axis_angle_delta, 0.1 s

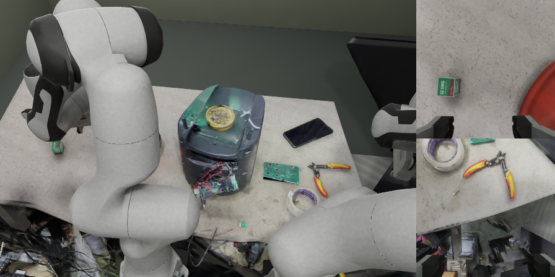R 324 -442 181, 0 0 -100, 98 -20 0, 77. L 363 539 123, 10 5 -99, 31 -95 -2, 53. Camera -315 5 971, 64 8 -77, 12 -99 0

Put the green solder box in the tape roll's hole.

right position: 0.0 0.0 0.0; gripper: 7.8
left position: 0.2 3.1 -1.8; rotation: -0.31 0.28 -0.91 2.8; gripper: 5.4
